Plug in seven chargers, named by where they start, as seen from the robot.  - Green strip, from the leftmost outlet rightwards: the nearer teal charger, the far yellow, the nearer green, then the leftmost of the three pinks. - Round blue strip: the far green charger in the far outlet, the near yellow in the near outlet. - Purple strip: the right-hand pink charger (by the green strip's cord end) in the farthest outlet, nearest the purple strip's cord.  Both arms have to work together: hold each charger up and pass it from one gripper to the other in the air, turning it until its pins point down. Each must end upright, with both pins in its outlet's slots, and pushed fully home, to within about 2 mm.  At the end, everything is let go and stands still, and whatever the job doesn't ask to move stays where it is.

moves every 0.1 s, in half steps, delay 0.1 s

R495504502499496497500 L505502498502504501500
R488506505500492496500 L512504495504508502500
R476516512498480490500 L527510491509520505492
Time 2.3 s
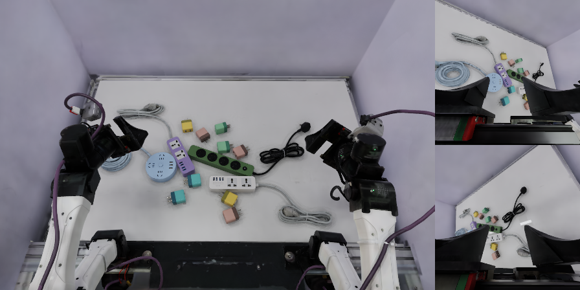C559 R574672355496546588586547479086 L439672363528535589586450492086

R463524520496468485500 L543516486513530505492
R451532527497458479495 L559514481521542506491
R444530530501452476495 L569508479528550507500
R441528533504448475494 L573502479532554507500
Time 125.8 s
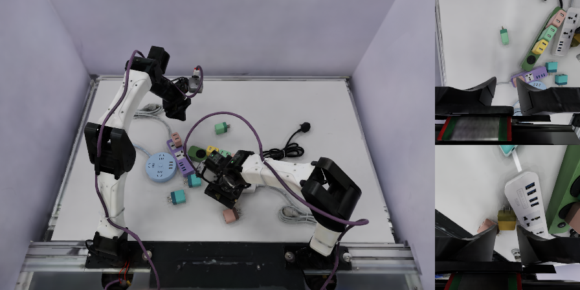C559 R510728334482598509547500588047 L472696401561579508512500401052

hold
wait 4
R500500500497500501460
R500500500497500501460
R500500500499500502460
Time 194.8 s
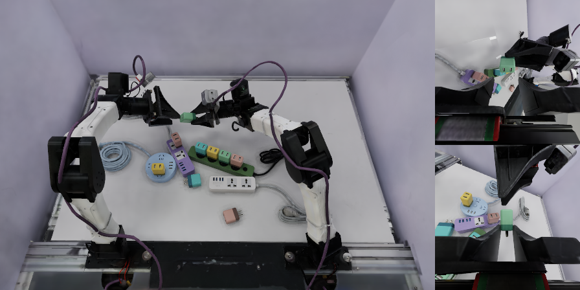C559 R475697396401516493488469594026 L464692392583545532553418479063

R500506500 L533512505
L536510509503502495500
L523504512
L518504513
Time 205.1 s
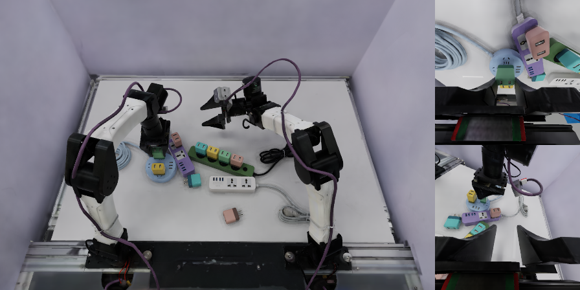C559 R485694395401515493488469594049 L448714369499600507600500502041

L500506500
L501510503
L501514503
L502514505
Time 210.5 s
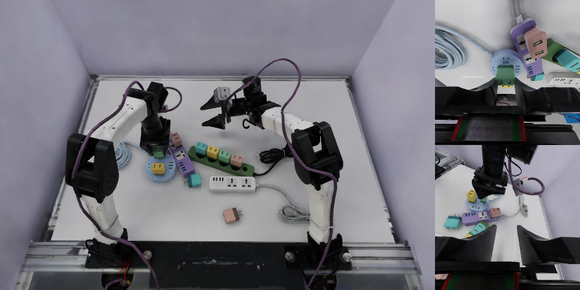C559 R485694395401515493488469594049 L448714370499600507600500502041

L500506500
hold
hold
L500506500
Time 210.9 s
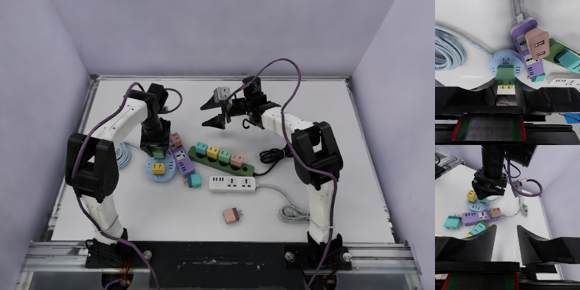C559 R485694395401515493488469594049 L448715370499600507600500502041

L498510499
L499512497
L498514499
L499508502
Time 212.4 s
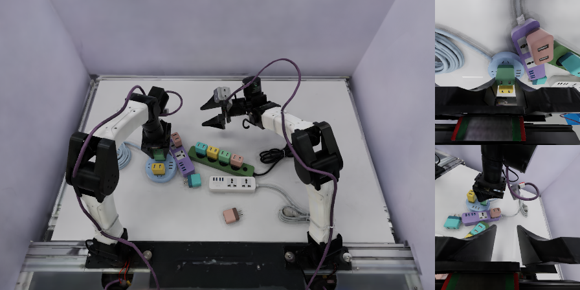C559 R485694395401515493488469594049 L448718370500600507600500502041

L496538487491500504490
L495542484489500504490
L494542481487500504490
L493544479486500506490
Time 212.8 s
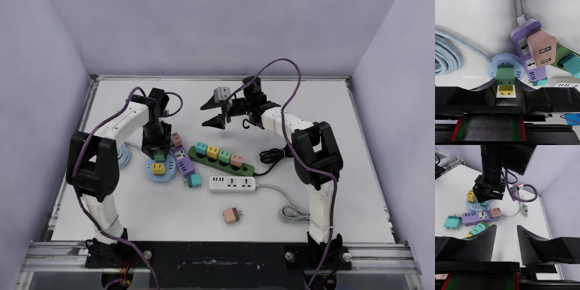C559 R485694395401515493488469594049 L448719370500600507600500502041

L492548476484500505490
L490554475483500507490
L491558473480500508490
L490562470480500508490
L490564470479500507490
L489566468478500509490
L496532487491500504490
L502498501502500501490
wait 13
L499502497500500500527
L499502497499500502527
L499502497499500502526
hold
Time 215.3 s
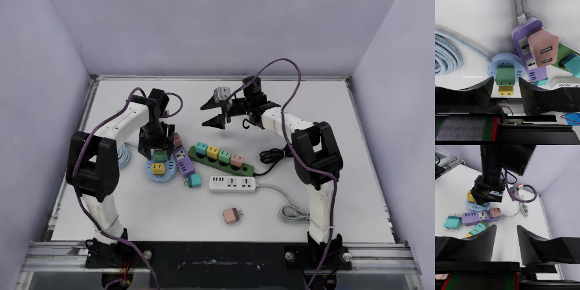C559 R485694395401515493488469594049 L448720369499600507600500502066

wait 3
L499494502
L497490501
L499478502
L500466504
L500444504
L499430502
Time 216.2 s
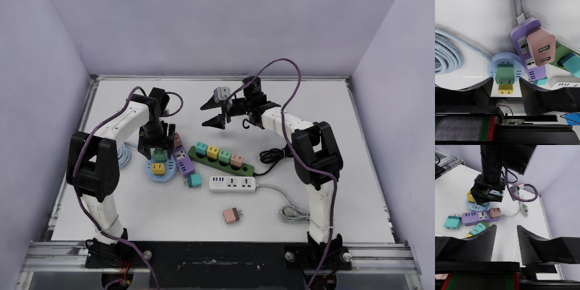C559 R485694395401515493488469594049 L448718370499600507600501502067

L496414487
L491402473
L483402449
L479398431
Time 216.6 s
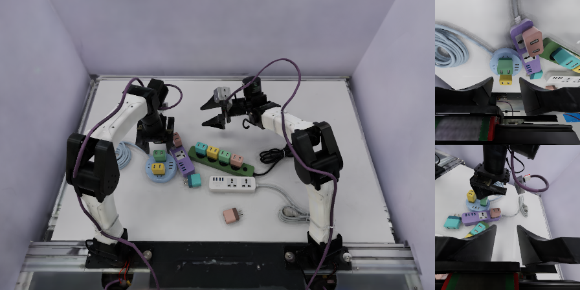C559 R485694395401515493488469594049 L449711370499600507600501502067

L479416436
L483436449
L486462461
L488480467
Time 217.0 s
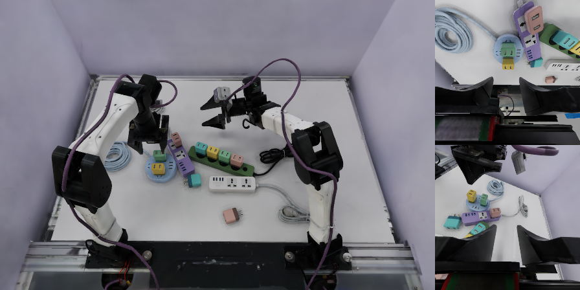C559 R485694395401515493488469594049 L447698363500600508600500502067

L489484472
L491482478
L492480485
L493480487
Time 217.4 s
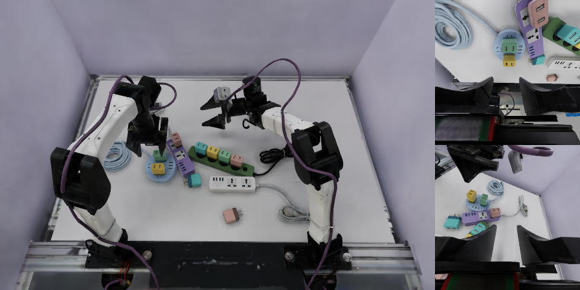C559 R485694395401515493488469594049 L446698361499600506600501502067

L493482487
L495484488
L496490491
L497498496
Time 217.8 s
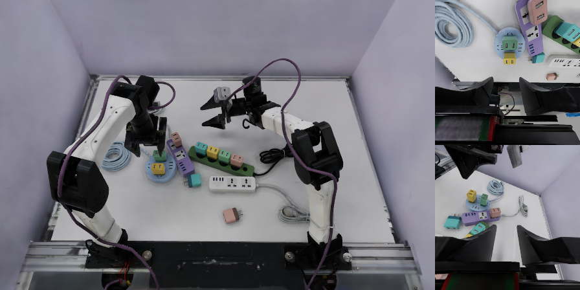C559 R485694395401515493488469594049 L446696359499600508600501502067

hold
L499504502
L501504503
L501504503
L501504503
L501504503
L501504503
L501504503
L501504503
L501504503
L501504503
hold
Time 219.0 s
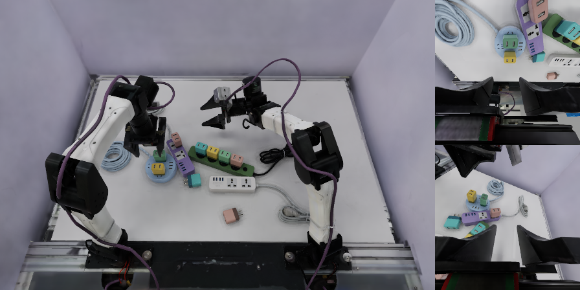C559 R485694395401515493488469594049 L445696359499600507600501502067

hold
hold
hold
hold
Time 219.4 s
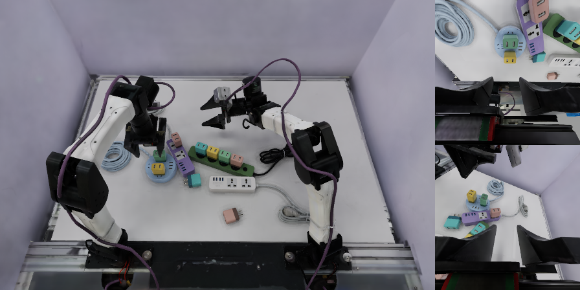C559 R485694395401515493488469594049 L445696359499600507600501502067

hold
hold
hold
hold
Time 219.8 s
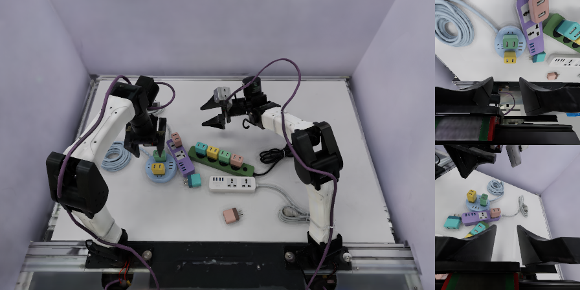C559 R485694395401515493488469594049 L445696359499600507600501502067

done
